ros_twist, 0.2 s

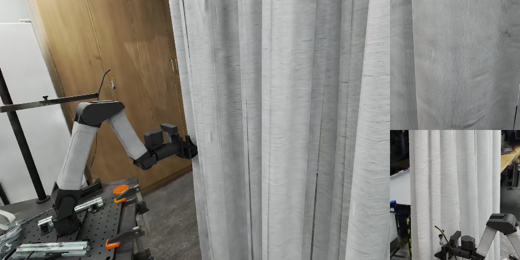R 467 245 90, 90 43 -2, 43 -90 0, 65. Camera 333 -625 470, 16 94 -32, 97 -21 -15

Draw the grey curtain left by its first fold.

twist: {linear: {x: -0.018, y: 0.043, z: 0.000}, angular: {x: 0.00, y: 0.00, z: 0.00}}
gripper: {position: 0.026}
